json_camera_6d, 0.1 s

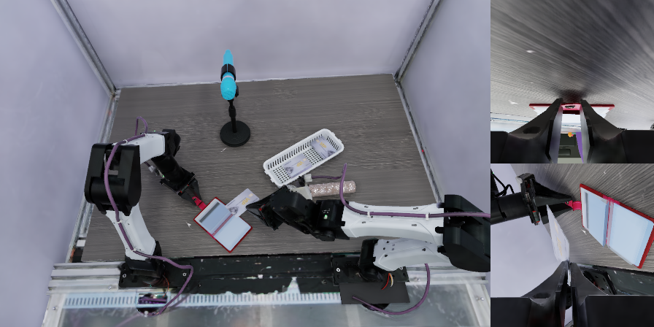R 19 120 878, -54 -19 82, 41 80 45, 2. L -164 114 1033, 30 66 69, 66 -67 35, 19. Camera 953, -5 -51 -86
{"right": {"position": [0.019, 0.120, 0.878], "rotation": [0.738, -0.576, 0.350, 0.410, 0.796, 0.446], "gripper": 0.002}, "left": {"position": [-0.164, 0.114, 1.033], "rotation": [-0.693, -0.348, 0.632, 0.657, -0.665, 0.354], "gripper": 0.019}}

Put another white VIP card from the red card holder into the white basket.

{"right": {"position": [0.075, 0.085, 0.909], "rotation": [0.760, -0.575, 0.303, 0.512, 0.817, 0.266], "gripper": 0.000}, "left": {"position": [-0.164, 0.115, 1.031], "rotation": [-0.691, -0.343, 0.636, 0.659, -0.661, 0.360], "gripper": 0.000}}
